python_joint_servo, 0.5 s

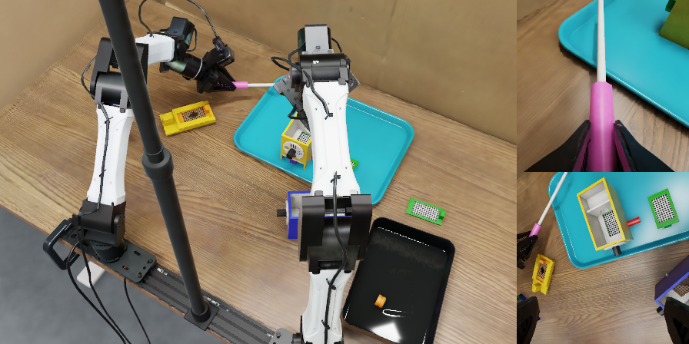R joints 32 106 116 -74 -2 55, 369 -17 287, 38 26 -89, -30 -87 -38, 89. L joints 17 137 101 -33 51 56, 531 275 65, 45 -68 -58, -80 -60 9, 18. Camera -259 -285 1067, 48 29 -83, 51 -86 -1
right.servo_j([0.558, 1.850, 2.016, -1.287, -0.030, 0.960])
right.gripper.move(0.089)
left.servo_j([0.298, 2.397, 1.770, -0.569, 0.885, 0.978])
left.gripper.move(0.018)

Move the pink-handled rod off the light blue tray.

right.gripper.move(0.090)
left.servo_j([0.423, 2.389, 1.850, -0.661, 0.962, 1.111])
left.gripper.move(0.000)
